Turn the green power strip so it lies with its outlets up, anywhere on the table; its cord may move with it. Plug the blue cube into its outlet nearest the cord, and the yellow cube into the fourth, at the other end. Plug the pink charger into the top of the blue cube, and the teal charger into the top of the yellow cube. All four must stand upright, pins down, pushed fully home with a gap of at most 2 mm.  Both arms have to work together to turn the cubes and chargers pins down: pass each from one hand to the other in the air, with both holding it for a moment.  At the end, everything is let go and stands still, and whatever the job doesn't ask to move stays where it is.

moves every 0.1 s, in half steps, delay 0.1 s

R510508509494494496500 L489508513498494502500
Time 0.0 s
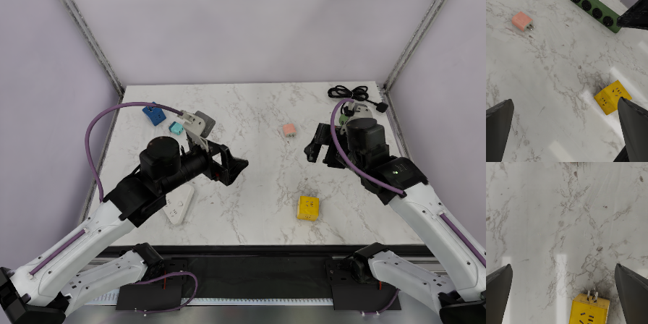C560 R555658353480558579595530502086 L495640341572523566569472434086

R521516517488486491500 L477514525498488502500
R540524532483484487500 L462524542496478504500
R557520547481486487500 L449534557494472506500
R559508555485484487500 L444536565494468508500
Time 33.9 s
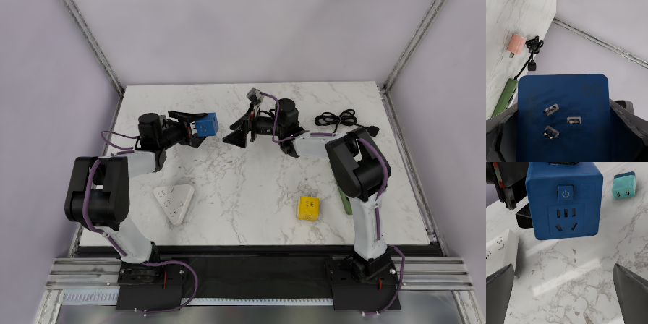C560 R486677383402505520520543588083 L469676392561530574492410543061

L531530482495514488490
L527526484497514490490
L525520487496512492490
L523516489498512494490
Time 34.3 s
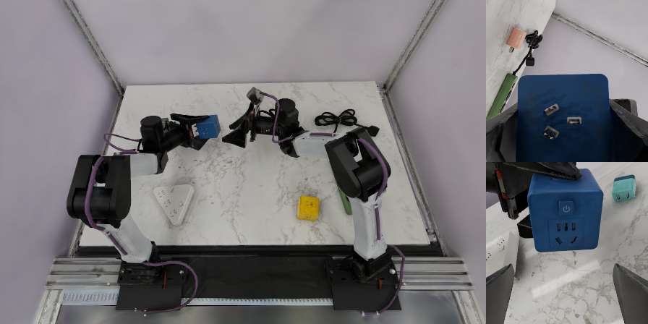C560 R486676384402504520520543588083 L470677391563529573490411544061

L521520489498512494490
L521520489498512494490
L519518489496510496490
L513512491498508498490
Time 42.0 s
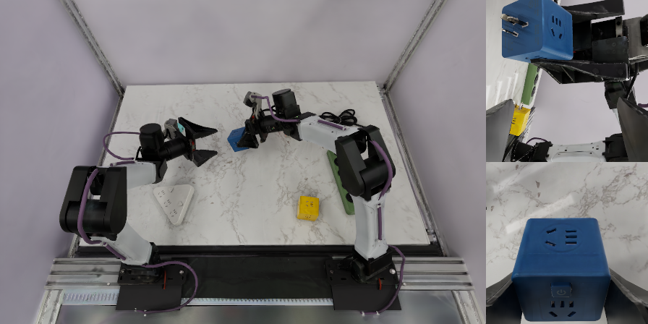C560 R498690385410542513528531591059 L478677374578525557511404527086

R607474484508494464490 L550488467525530515500
R609472486508494462490 L550488467525530515500
R609474486508494464490 L548490469525530515500
R611470480508490464490 L550490465525532515500
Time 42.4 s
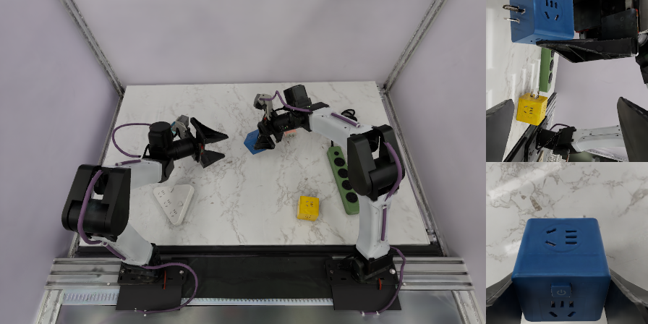C560 R512692384418556511528524593059 L485677371584525549521403514086

R614468473506488462490 L550492465525532515500
R606464468504486464490 L548494465523530515500
R604458464504484464490 L546496463521530517500
R606456460504482464490 L544500462521532517500
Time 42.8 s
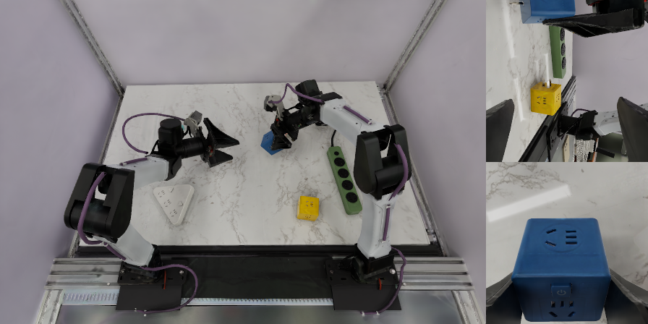C560 R528692384429570507525515596059 L494676366589527538530405497086

R603456458504482466490 L538498466519530517500
R607456456502482466490 L534500464521530517500
R609454454504480464490 L530504462521532519500
R603456456502482466490 L526506461519530517500
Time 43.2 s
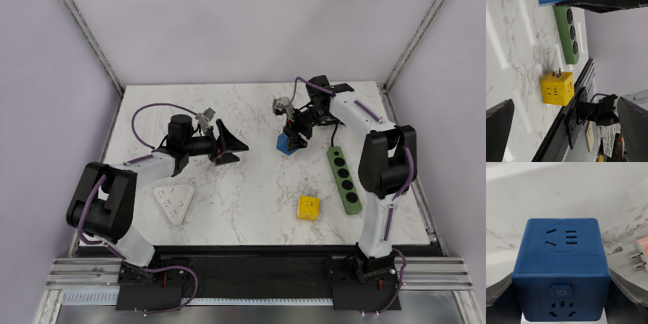C560 R539691382438578504517509598059 L499676363591530530535408484086

R607456454502482464490 L526506461519532517500
R611456454502482464490 L526506461519532517500
R605458454502484464490 L524506461517530517500
R609458452502484462490 L524508461517532519500
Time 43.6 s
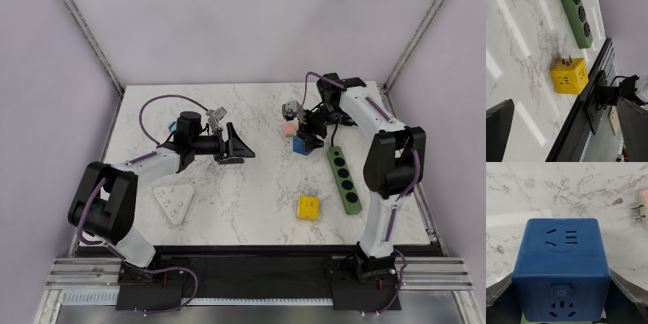C560 R552690380450587501508503600059 L504676359592534522539414468086

R611456452502482462490 L524512461517532519500
R605458452502484464490 L522512465515530519500
R609462450500484462490 L522518463517530521500
R613464450500484460490 L522524463517530523500
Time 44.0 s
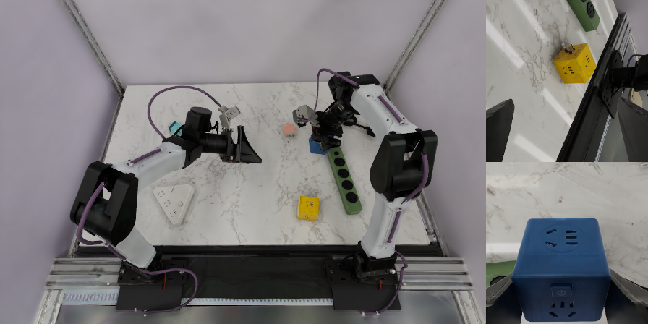C560 R567687378465594502497497600059 L509674355591539511539422451086

R599472448498486464490 L518524467513526523500
R585494447496492470490 L522524467517528525500
R571512448493496476490 L522524465520530527500
R549524449491500483490 L526524461524534529500
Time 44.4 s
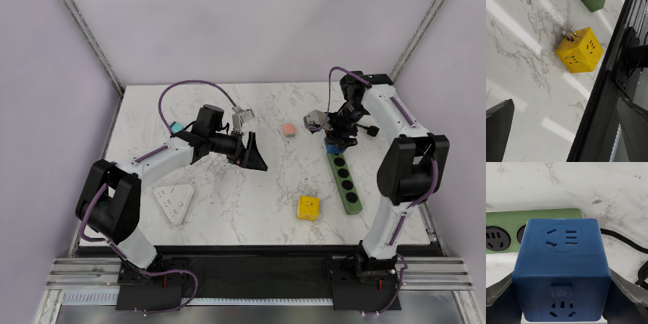C560 R577686376477597502489495599059 L514675352589545504537430439086

R535524456491504489490 L528524460526536532500
R524508465494506494490 L526526459526536534500
R518494471496506494490 L524528461526536536500
R518486471496508494490 L520528461526536536500
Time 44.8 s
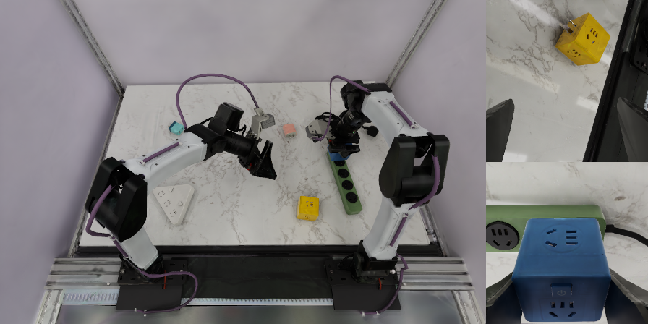C560 R580692374480598500487498599059 L521674347584554496531446422086

R518484469494508494490 L518528461528536536500
R518484465494508494490 L516528461528538536500
R518482465492508496490 L516528461528538536500
R516484467494508496490 L516526463528538538500
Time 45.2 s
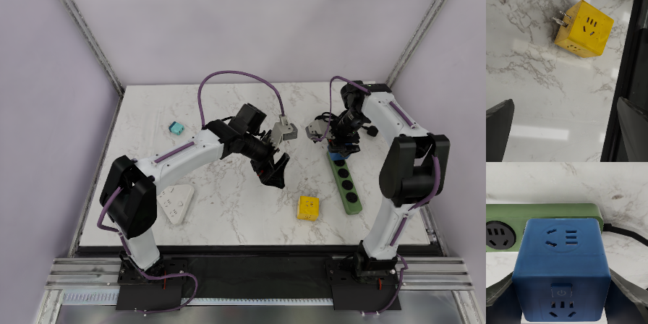C560 R581692374481598501487497599059 L528675342576565491521463409086

R511486475494508498490 L514528463528536538500
R507496482494506498490 L512526463528536538500
R501504488494504500490 L510526465528536538500
R500506494 L512522467528536538500
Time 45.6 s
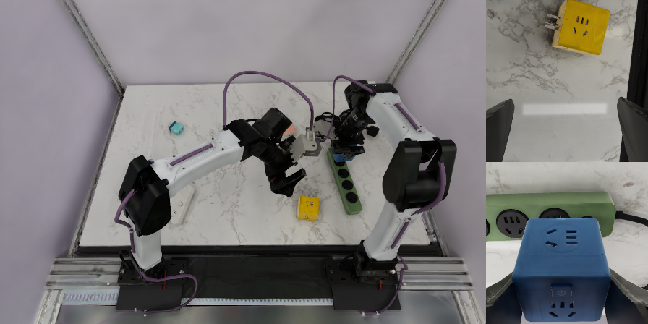C560 R583689371482598500490498599059 L534676337565575489506481402086

R498506498 L514522469528534536500
R498506500 L499522476520524529500
R498506502 L495526480515518525500
R500506502 L493528486509512521500
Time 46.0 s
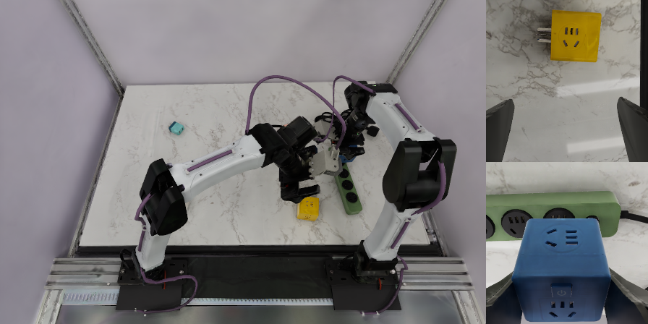C560 R583689370482598499491499600059 L541677332556583490490495401086

R500504502 L500526492507508516500
R500504502 L503526490505508514500
R498504502 L499522488503506514500
R498504502 L499520486501504512500
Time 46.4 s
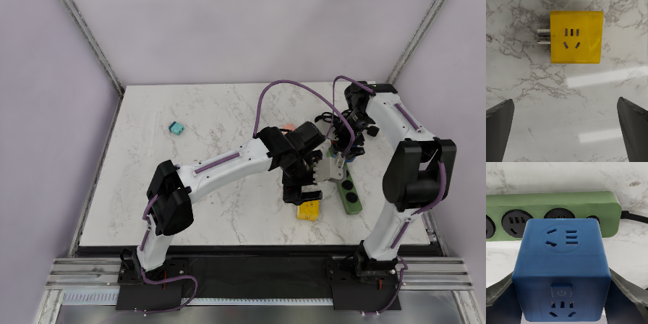C560 R583689370482598499491499600059 L543679332551585492485500401086

R500504502 L497522488499502510500
R498504504 L495524490497500510500
R500504504 L497528490497500510500
R498504504 L496526492497500510500
